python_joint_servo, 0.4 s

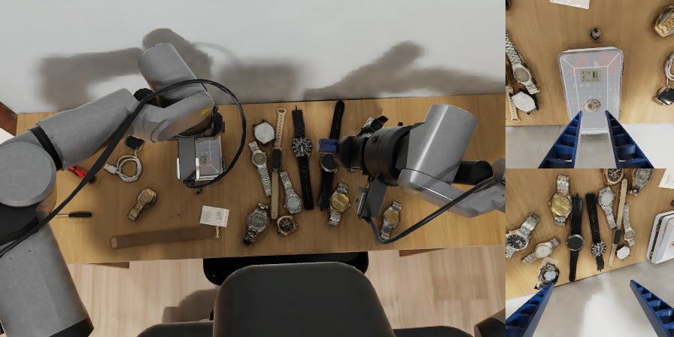R joints -56 -82 45 -128 101 -71 -20, 369 -181 176, 28 22 -93, 8 96 26, 100. L joints -96 45 -91 -81 -82 -70 34, 438 113 99, 1 1 -100, 0 100 1, 29. Camera 132 8 1050, 23 -1 -97, -5 -100 0
right.servo_j([-0.984, -1.423, 0.784, -2.239, 1.757, -1.238, -0.348])
right.gripper.move(0.100)
left.servo_j([-1.668, 0.793, -1.584, -1.414, -1.433, -1.228, 0.599])
left.gripper.move(0.029)

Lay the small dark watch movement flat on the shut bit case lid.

right.gripper.move(0.101)
left.servo_j([-1.663, 0.919, -1.639, -1.792, -1.546, -1.154, 0.338])
